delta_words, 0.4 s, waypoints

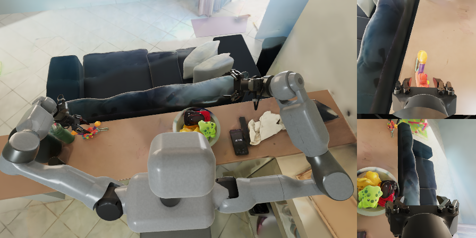R 206 766 573, -51 70 50, -5 -61 79, 89. L -526 1107 513, 40 91 6, 33 -9 -94, 62. Camera 1190, 0 89 46, 100 0 0

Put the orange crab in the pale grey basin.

R right 0 open 1 L right 5 down 6 near 1 cw 1 close 53
